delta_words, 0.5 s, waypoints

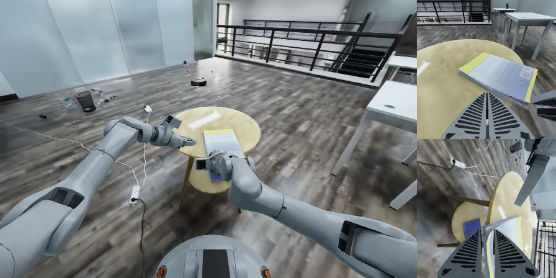R 14 550 581, -19 63 76, -1 -77 64, 26. L -69 515 676, 61 58 54, 66 0 -75, 0. Base. Camera 584, 0 59 81, 100 0 0

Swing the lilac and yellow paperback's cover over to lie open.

R left 4 down 4 away 16 tipaway 0 open 1 L tipaway 0 open 1 B500500500
